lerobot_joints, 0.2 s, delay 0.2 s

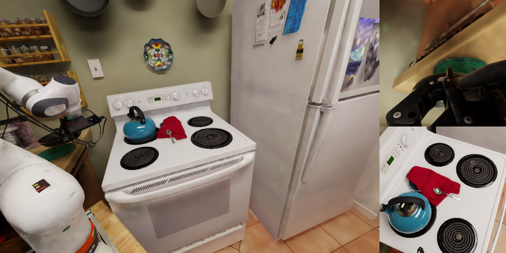R joints 9 -27 58 -146 72 141 -87, 169 500 128, -9 55 -83, -98 -17 0, 30. Camera 39 -435 462, 67 60 -43, 64 -77 -9
{"j1.pos": 8.8, "j2.pos": -27.3, "j3.pos": 58.1, "j4.pos": -145.7, "j5.pos": 72.4, "j6.pos": 140.7, "j7.pos": -87.1, "grip.pos": 35}

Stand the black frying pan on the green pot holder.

{"j1.pos": 3.5, "j2.pos": -15.6, "j3.pos": 66.7, "j4.pos": -137.4, "j5.pos": 70.4, "j6.pos": 147.2, "j7.pos": -88.5, "grip.pos": 0}
